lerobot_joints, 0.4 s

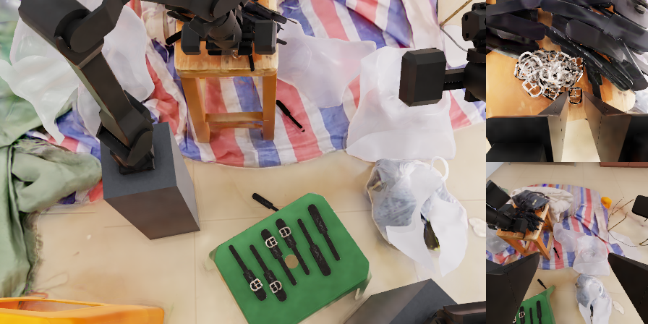R joints -35 70 74 -45 -1 -1, 277 -91 282, 59 48 -65, 63 -78 0, 86. L joints 38 89 43 -25 -4 -35, 305 273 15, 33 2 -94, 43 -89 13, 17. Camera -145 -42 742, 31 21 -93, 53 -85 -2
{"right_j1.pos": -35.2, "right_j2.pos": 70.1, "right_j3.pos": 74.5, "right_j4.pos": -44.6, "right_j5.pos": -0.6, "right_j6.pos": -0.7, "right_grip.pos": 100, "left_j1.pos": 38.4, "left_j2.pos": 89.3, "left_j3.pos": 43.3, "left_j4.pos": -25.1, "left_j5.pos": -4.2, "left_j6.pos": -35.4, "left_grip.pos": 19}

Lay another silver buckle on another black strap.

{"right_j1.pos": -35.2, "right_j2.pos": 70.1, "right_j3.pos": 74.5, "right_j4.pos": -44.6, "right_j5.pos": -0.6, "right_j6.pos": -0.7, "right_grip.pos": 100, "left_j1.pos": 37.2, "left_j2.pos": 87.4, "left_j3.pos": 43.7, "left_j4.pos": -27.8, "left_j5.pos": -4.3, "left_j6.pos": -36.7, "left_grip.pos": 16}
